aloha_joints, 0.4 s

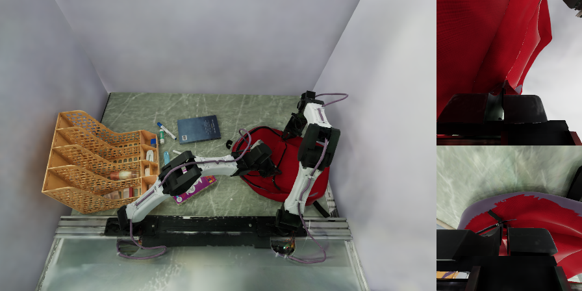R joints -14 124 100 -57 -7 18, 419 -376 61, 20 8 -98, -51 -84 -17, 9. L joints -67 141 106 0 4 -87, 231 -314 64, 28 -78 -56, 19 -53 83, 0. Camera -185 -18 960, 52 -2 -85, 0 -100 3
[-1.169, 2.464, 1.858, 0.001, 0.067, -1.515, 0.00, -0.249, 2.156, 1.751, -0.988, -0.130, 0.317, 0.11]

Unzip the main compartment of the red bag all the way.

[-1.171, 2.480, 1.825, 0.014, 0.059, -1.521, 0.00, -0.276, 2.169, 1.795, -1.018, -0.191, 0.303, 0.00]
